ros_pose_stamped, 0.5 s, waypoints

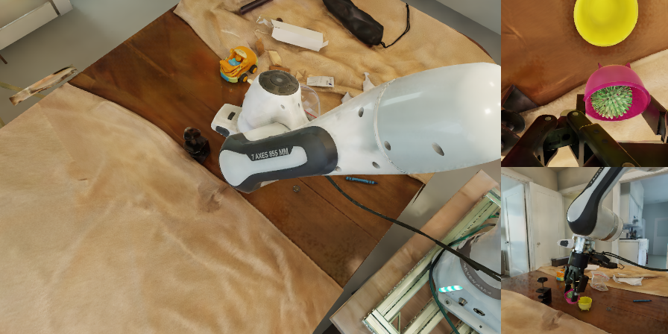R 517 261 81, 14 22 -97, -94 35 -5, 59. Camera 186 478 896, 36 -28 -89, -65 -76 -2
pose: {position: {x: 0.5172, y: 0.2614, z: 0.0810}, orientation: {x: -0.568, y: 0.813, z: 0.051, w: 0.120}}
gripper: {position: 0.0595}

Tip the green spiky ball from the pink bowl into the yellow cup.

pose: {position: {x: 0.5181, y: 0.1837, z: 0.1070}, orientation: {x: -0.664, y: 0.730, z: -0.124, w: -0.107}}
gripper: {position: 0.0188}
